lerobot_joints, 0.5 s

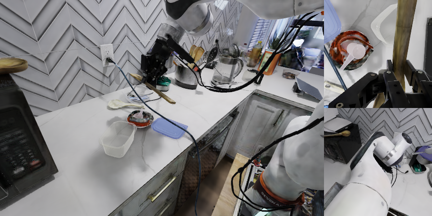R joints 0 -9 -6 -116 33 112 -3, 553 67 245, 14 50 -85, 22 83 52, 23. Camera 163 511 504, 47 -69 -55, -80 -60 7
{"j1.pos": 0.4, "j2.pos": -8.6, "j3.pos": -5.9, "j4.pos": -116.3, "j5.pos": 33.2, "j6.pos": 112.2, "j7.pos": -2.8, "grip.pos": 26}

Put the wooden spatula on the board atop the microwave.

{"j1.pos": 4.6, "j2.pos": -9.6, "j3.pos": 0.1, "j4.pos": -112.8, "j5.pos": 39.2, "j6.pos": 120.5, "j7.pos": 10.6, "grip.pos": 0}
